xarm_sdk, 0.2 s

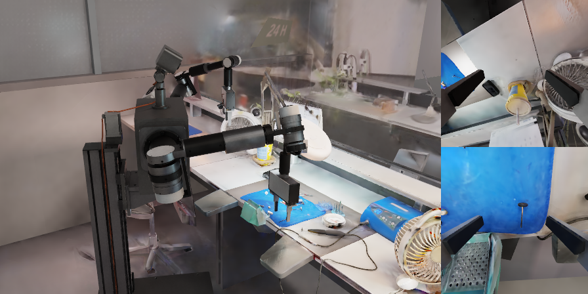R 524 -82 35, 0 1 -100, 27 -96 -1, 82. L 403 496 259, 1 0 -100, 0 100 0, 82. Base. Camera 54 -1516 861, 14 93 -34, 99 -15 0
right.set_servo_cartesian([524.1, -82.2, 34.8, -179.6, -0.3, 15.8])
right.set_gripper_position(847)
left.set_servo_cartesian([402.5, 495.7, 258.9, 179.8, 0.4, 179.9])
left.set_gripper_position(850)
base.move(0.0, 0.0, 0.0)

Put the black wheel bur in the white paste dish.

right.set_servo_cartesian([524.1, -82.5, 34.6, -179.7, -0.3, 16.0])
right.set_gripper_position(413)
left.set_gripper_position(843)
